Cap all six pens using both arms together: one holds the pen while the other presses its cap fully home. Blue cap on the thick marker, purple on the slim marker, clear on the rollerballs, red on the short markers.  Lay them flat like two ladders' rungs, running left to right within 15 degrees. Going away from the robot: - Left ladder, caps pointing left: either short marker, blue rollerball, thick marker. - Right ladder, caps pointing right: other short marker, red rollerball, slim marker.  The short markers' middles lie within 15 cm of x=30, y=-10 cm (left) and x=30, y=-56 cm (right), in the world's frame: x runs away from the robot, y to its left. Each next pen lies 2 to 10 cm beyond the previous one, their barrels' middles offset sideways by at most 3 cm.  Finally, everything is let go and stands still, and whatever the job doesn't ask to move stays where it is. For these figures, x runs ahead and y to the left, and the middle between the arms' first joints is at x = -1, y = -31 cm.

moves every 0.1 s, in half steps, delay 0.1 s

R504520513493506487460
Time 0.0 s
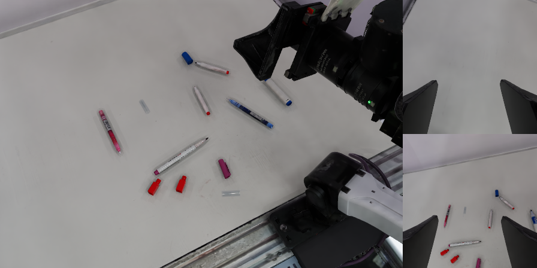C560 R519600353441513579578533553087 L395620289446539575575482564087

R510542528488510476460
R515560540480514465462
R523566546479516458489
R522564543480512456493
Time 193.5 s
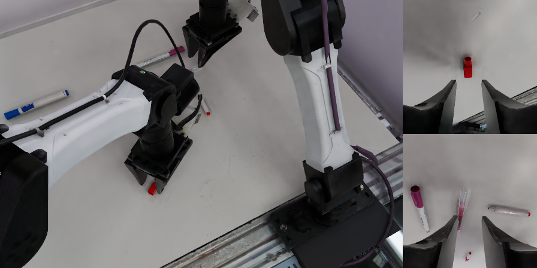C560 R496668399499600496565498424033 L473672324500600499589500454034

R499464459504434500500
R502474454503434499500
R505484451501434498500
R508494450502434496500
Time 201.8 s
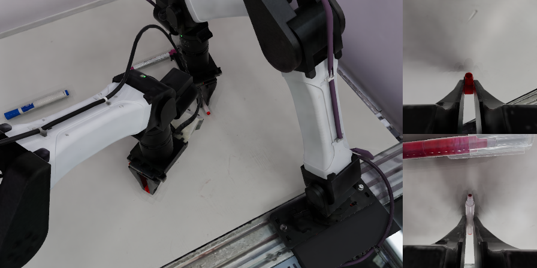C560 R497679378502600499593499538008 L471672322501600498582499443012

R497442501 L493430517531544484490
R497426501 L498440521530538486490
R497406485496496512493 L497446523532540487490
R497396462492492520493 L495448522534540486490
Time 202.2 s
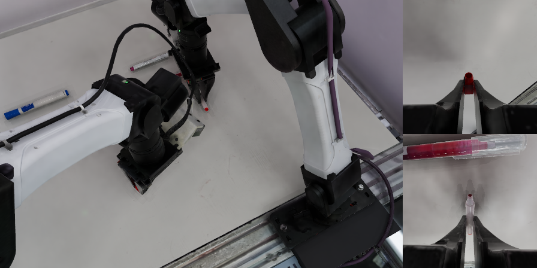C560 R496675379501600499593500537009 L469669322505600505570500428012

R501404460490492519493 L498446521530534486490
R493408440491482527493 L498442526534536486490
R491424423486476531493 L499440531539538486490
R496444430487478525493 L499448524532530490490
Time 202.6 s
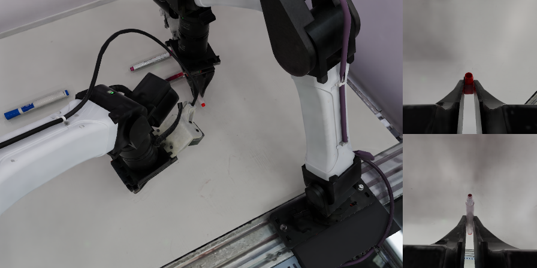C560 R494666374490599494591511540009 L466668322509599512556505418012

R493450422485474528493 L499446524534534491490
R485456416485470533493 L499446531539538491490
R479462399481464537493 L491450525540542492490
R469462396480460542493 L489446526545546492490
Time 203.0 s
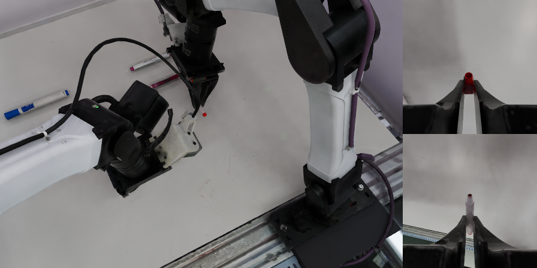C560 R494664363481597483586525545009 L463668321513598518541511410012

R462464399481458544493 L493442535548546494490
R462468401479458545493 L494444537550546495490
R462470401477458544493 L496446538551546497490
R460470404477458544493 L494448537553546498490
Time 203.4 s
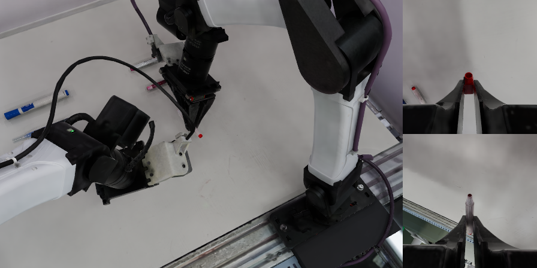C560 R490663349471590467573543554009 L459667321518594528521524405012

R458472404475458543493 L492448537554546501490
R458474404473458542493 L496444538554544501490
R455478404470458541493 L497442541555544504490
R455484404467460537493 L497442541556542505490
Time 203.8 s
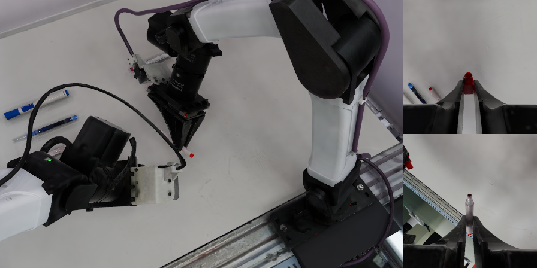C560 R483661337464580452554560559009 L456667322522590538500539408012

R452490407465462533493 L496446538555540506490
R451490416465466529493 L497446537553536507490
R456482434470472527493 L502442539547528504490
R450474453481478524493 L504442540544524503490
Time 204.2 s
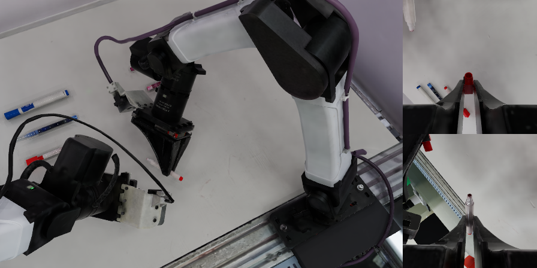C560 R478665325467568434541573555009 L452668322525585547481552417012

R451468468489484521493 L503442538540520501490
R453468473494486520493 L501446532536516501490
R461472475494488515493 L502446530534514500490
R469476477494490511493 L505446530530510498490
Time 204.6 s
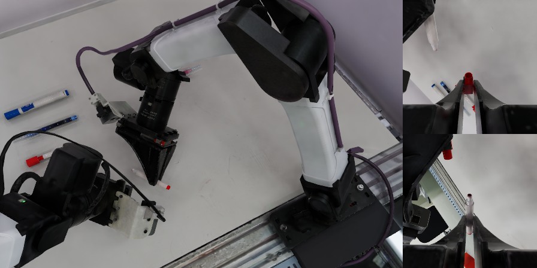C560 R472664322468565431533576556009 L451667324526581553471558424012

R475476483494494511493 L506448528527508496490
R482474486495496509493 L507450531523504494490
R486474488494498508493 L507454533522500493490
R488474489494498508493 L508458536520498492490
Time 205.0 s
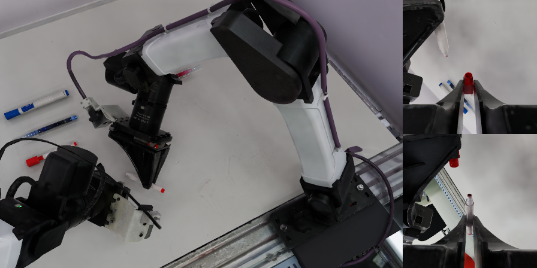C560 R470664321469565430532576556009 L450666325526579556468561428012

R488474489494496508493 L508464536518498491490
R490474488494496508493 L508468531515498492490
R490474488495496509493 L508468527513498493490
R492476489495496509493 L511464522513498493490
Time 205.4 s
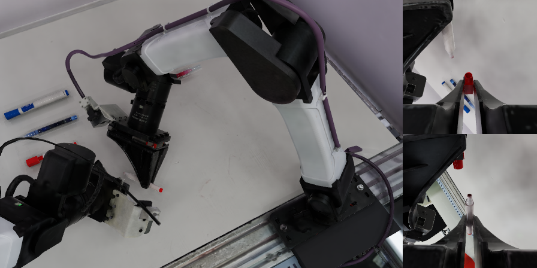C560 R469663321468564430531577556009 L450666327526578557468563429012

R497482492497498505493 L511462522513498493490
R500484496 L511462522513498493490
R503488499 L511462522513498493490
R503490499 L511462522513500493490
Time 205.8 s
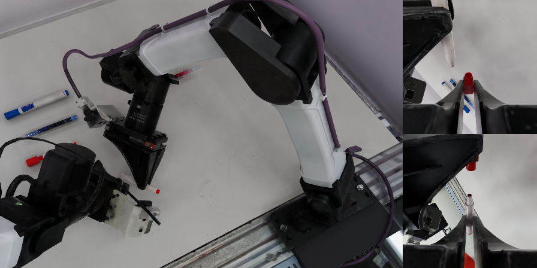C560 R468662319467561428529579554009 L450666327526578557468563429012

R502492501 L510464519513500493490
R502492501 L510468516510500494490
R501492503 L507474513507500495490
R502496501 L505484507
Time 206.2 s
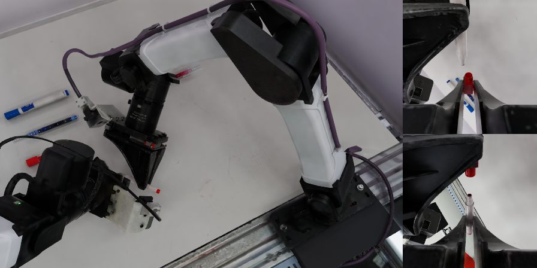C560 R469661319467562428528579555009 L451662330528574561470567432012

L502496501
R502504501 L500504496
R502504501 L500506496
R502504501 L500506496
R502504501 L500506496
R502504501 L500506496
R502504501 L500506496
R502504501 L500506496
R502504501 L500506496
R502504501 L500506496
R502504501 L500506496
R502504501 L500506496
R502504501 L497506496
R502504501 L497506496
R502504501 L499506493
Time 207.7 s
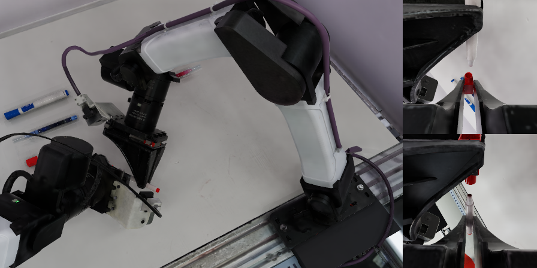C560 R468660319467562429528579555009 L452661330529573562471568433012

R502504501 L498508490
R502504501 L498506490
R502504501 L498506490
R502504501 L497504492
R502504501 L497504494
R501504498 L497504494
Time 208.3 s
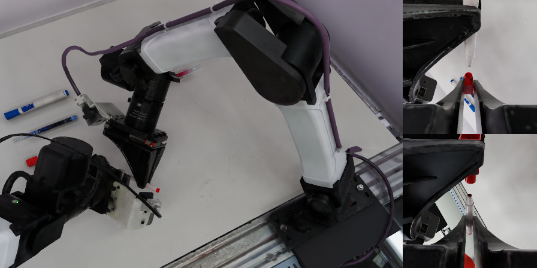C560 R468660319467562429528579555009 L451661330529573562471568433012

R501504498 L497504494
L499502497
hold
hold
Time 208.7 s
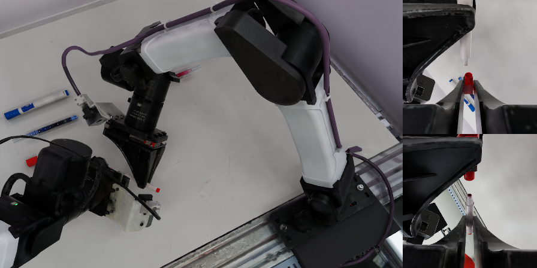C560 R469661319467562429528579555009 L451662329529574561471568432012

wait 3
L504502497500502500490
L509502496
L514502494502506501490
L520500492502506501490
L523500491502508501490
L523498494502508501490
L521498495503506499490
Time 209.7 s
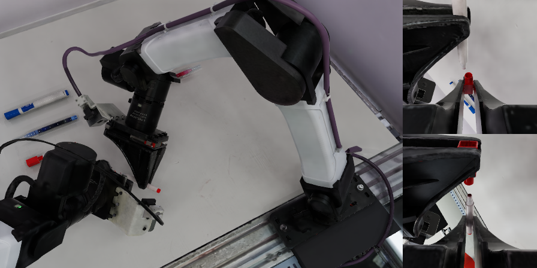C560 R469661319467562429529579555009 L453662328529574561469567433012

L518498496501506498490
L518498496501506498490
R496500503 L517498498501506498490
R496500503 L517498498501506498490
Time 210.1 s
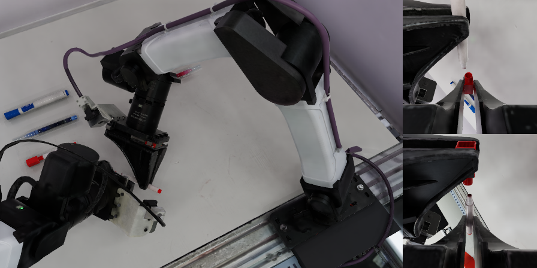C560 R469661319468562428529579555009 L453662328529574561468567433012

R496500503 L517498498499506497490
R496500503 L517498498499506497490
R496500503 L517498498500506496490
R496500503 L514498498499506497490
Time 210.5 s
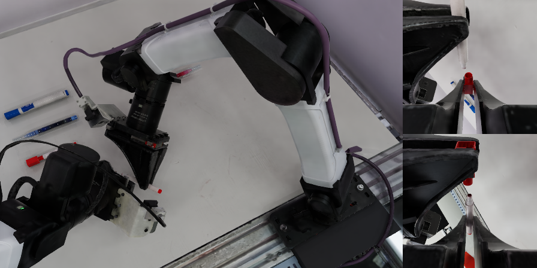C560 R470661319468562428530579554009 L453662328529574561468567433012

R494500503 L514498498499506497490
R494500503 L512498499
R494500503 L512498499
R493500505 L500500500500500500490
R493500505
R493500505
R493500505
R493500505 L505500498500502500490
R493500505 L512500495
R493500505 L517500493500506500490
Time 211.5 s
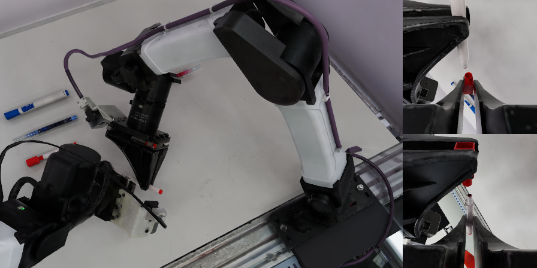C560 R470661319469562428530579554009 L454662328529574561468567434012

R493498505 L518500491500506500490
R494498503 L517502493499506497490
R492496503 L517502493499506497490
R491498504502500505493 L517502493497506496490
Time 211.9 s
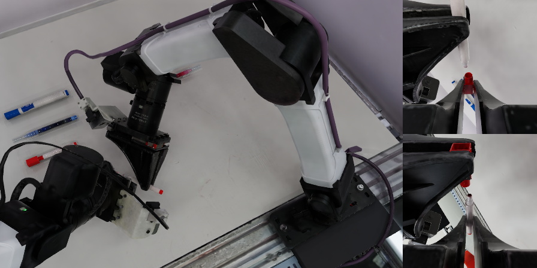C560 R470661319469562428531578554009 L454662327527574562467567434012

R491496504502500505493 L517502493497506496490
R491496504502500505493 L517502493497506496490
R491496504502500505493 L517502493497506496490
R491496504502500505493 L517502493497506496490
R491496504502500505493 L517502493497506496490
R491496504502500505493 L510502498497504496490
R491496504502500505493 L505500503497502494490
R491496504502500505493 L500500504497502494490
R491496504502500505493 L495500509497500494490
R491496504502500505493 L492498511497498494490
R494496503 L488498514497498494490
R497496501 L490496515498498495490
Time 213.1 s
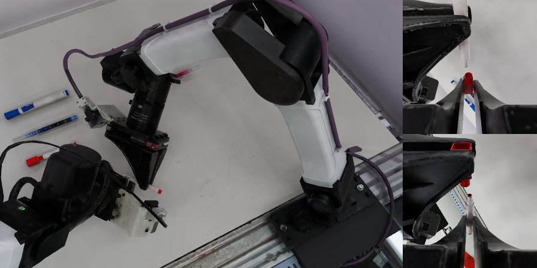C560 R469661319468562429529578555009 L453662328527574561468567433012

R500496500 L494496512
R504496497 L496496512
R504496497 L497496510
R505496496 L497496510
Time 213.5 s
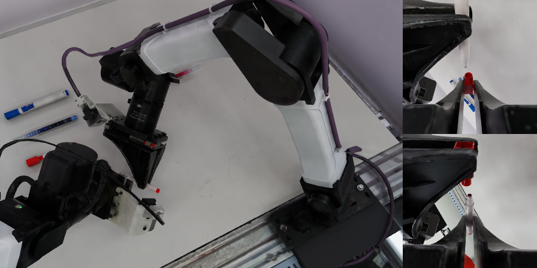C560 R468661320467562429528578556009 L452662328528574561469567433012

R505496496 L497496510
R505496496 L497496510
R504496497 L496500507
R505496496 L495502504
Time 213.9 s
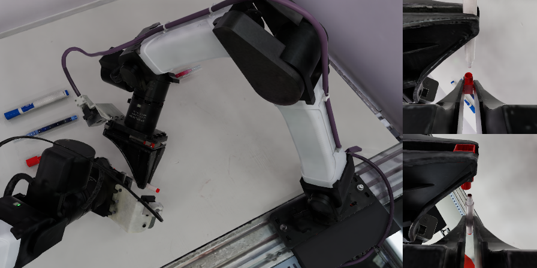C560 R468661320467562429528578556009 L453661329530573561470568433012

R505498496 L495502502
R509500496 L492498503
R509500496 L489498503502496505490
R510500494 L489498503502496505490
